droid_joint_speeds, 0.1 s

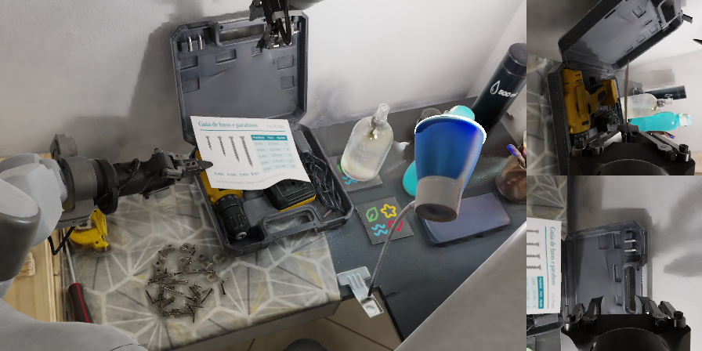R joints 75 66 -134 104 89 -32 -1, 586 -262 280, 48 -15 -87, 81 -29 50, 46. L joints -20 -79 116 -50 -138 28 60, 495 -98 149, -17 -92 -34, -29 -29 91, 1. Camera 84 256 901, 37 -45 -81, -65 -75 11

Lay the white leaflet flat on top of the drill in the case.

[-0.10, 0.06, -0.04, -0.27, -0.12, 0.07, -0.22, 0.49, 0.10, -0.12, -0.03, 0.13, 0.00, -0.02, -0.02, 1.00]
